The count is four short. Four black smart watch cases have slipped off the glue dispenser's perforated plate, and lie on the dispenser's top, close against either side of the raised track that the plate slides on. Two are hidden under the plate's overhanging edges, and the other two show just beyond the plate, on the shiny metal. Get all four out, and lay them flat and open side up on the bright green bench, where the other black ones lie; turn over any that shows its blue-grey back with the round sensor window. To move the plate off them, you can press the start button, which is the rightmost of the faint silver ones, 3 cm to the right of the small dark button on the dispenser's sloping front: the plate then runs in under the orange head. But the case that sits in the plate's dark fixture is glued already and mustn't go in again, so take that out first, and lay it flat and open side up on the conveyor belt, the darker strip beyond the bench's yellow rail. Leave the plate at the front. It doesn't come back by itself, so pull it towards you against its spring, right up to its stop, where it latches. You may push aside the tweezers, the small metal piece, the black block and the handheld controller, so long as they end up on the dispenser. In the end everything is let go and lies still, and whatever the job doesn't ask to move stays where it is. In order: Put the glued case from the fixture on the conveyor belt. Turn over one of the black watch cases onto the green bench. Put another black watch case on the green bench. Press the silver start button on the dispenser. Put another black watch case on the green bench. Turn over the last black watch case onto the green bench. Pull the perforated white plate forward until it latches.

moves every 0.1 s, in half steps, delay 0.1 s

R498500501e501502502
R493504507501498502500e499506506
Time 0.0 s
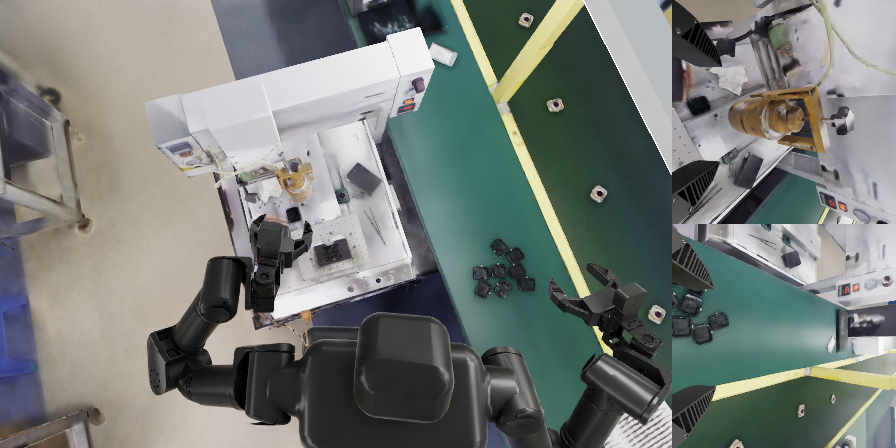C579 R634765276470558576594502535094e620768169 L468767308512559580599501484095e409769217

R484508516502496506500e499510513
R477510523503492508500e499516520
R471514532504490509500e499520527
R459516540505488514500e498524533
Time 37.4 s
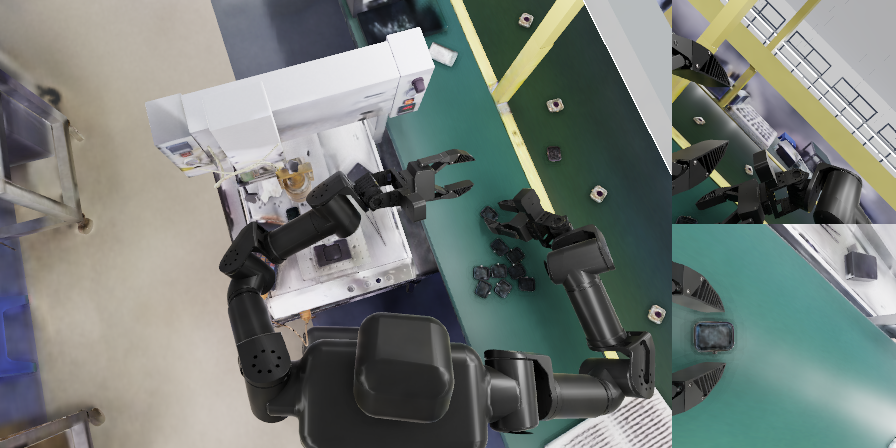C579 R610809318459582540570500572055e648753214 L578740328597506523512571431060e448764272

hold
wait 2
L500500500503500501500e498498501
L499498498508500502500e495494503
L498496497518500505500e490488507
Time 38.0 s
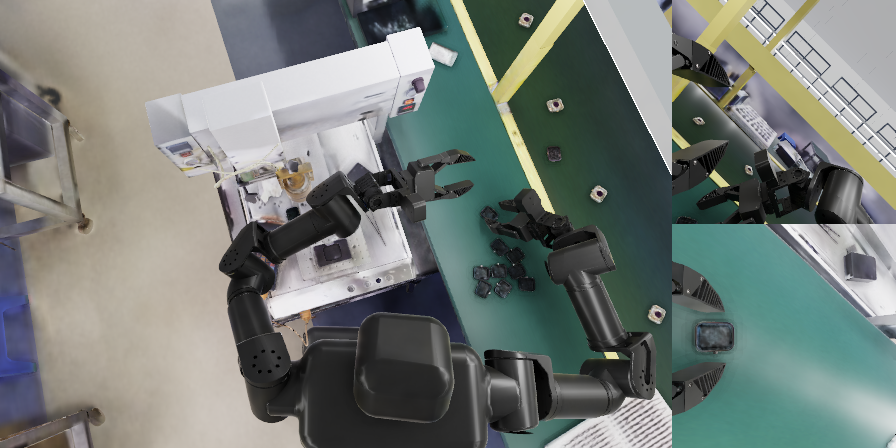C579 R610809318459582540570500572055e648753214 L578740328597506523512573433060e447763272

L500494493527500508500e487480509
L501492487534500511500e482474512
L499492481541502514500e477468513
L497494473548504514500e471460515
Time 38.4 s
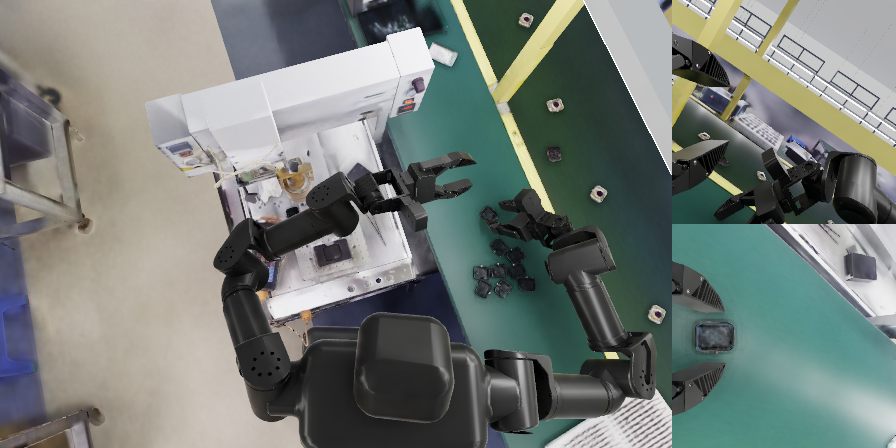C579 R610809318459582540570500572055e648753214 L577739326597507525506588452060e443758274

L495500467553508515500e467454512
L491508462557510520500e465450512
L488516460561512522500e463446510
L482526452562516523500e461444507
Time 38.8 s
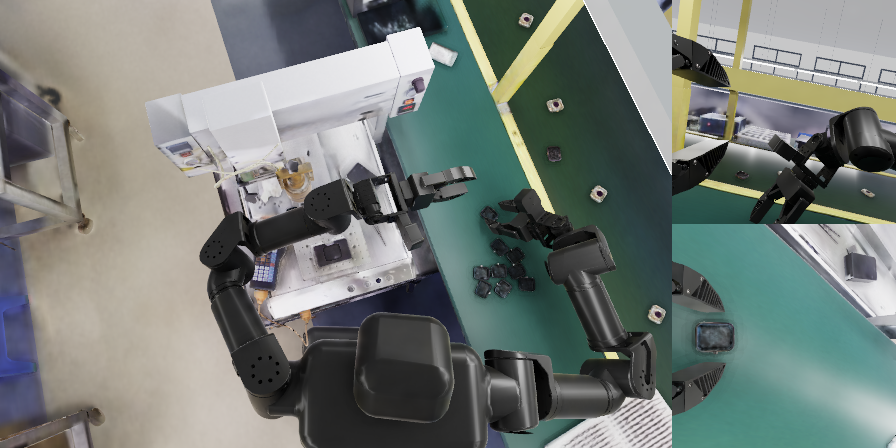C579 R610809318459582540570500572055e648753214 L575740319597509522492599492060e436749276

L474542450561518526500e458440502
L464556450561522529500e456438496
L450570451557524531500e456438491
L437580456555526535500e454438485
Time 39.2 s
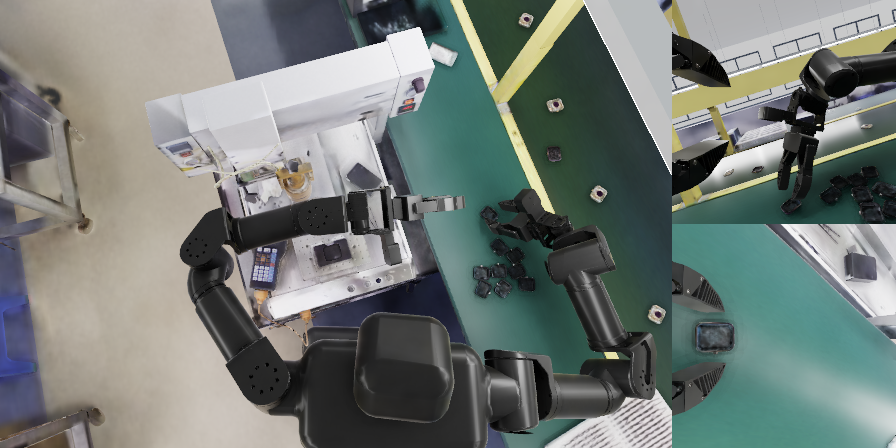C579 R610809318459582540570500572055e648753214 L568751309597521514475589538060e427737275

L423590461552528537500e453440481
L408596471548526540500e454440475
L393602478542526541500e454444471
L381600484538526542500e455450465
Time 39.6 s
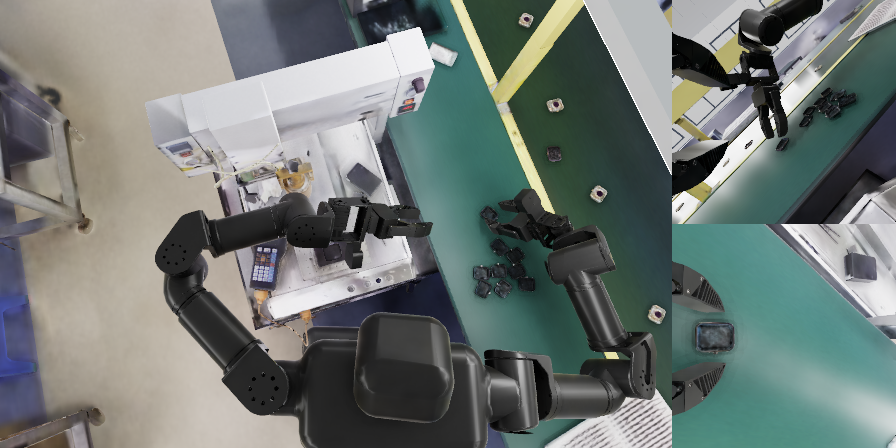C579 R610809318459582540570500572055e648753214 L549771302589544506465560572060e418725270

L369598492534522543500e457454461
L362592496529518543500e459458458
L357582500526516543500e461464456
L357570503521516541500e465470456
